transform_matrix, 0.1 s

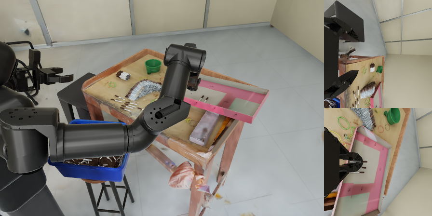R 674 -355 98, 62 0 -78, 14 -98 11, 3. L 473 226 99, 94 -16 -31, -16 -99 3, 94. Camera -141 -671 695, 66 39 -64, 51 -86 0
right matrix: 0.769 0.138 0.624 0.674 0.176 -0.984 0.000 -0.355 0.614 0.110 -0.781 0.098; gripper: 0.003
left matrix: 0.308 -0.155 0.939 0.473 -0.021 -0.988 -0.156 0.226 0.951 0.028 -0.308 0.099; gripper: 0.094

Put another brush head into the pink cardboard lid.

right matrix: 0.786 0.035 0.617 0.686 0.103 -0.992 -0.075 -0.360 0.609 0.122 -0.783 0.079; gripper: 0.000
